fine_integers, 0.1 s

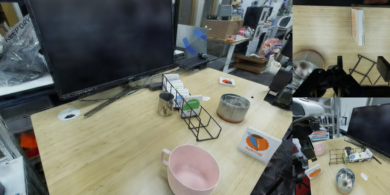R 353 -15 212, 6 5 -100, 11 99 5, 58. Camera 369 504 428, 58 -62 -53, -73 -69 2
35278,-1498,21189,1685,30796,786,5750

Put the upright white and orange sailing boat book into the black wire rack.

33111,487,15935,-154,31327,139,5050
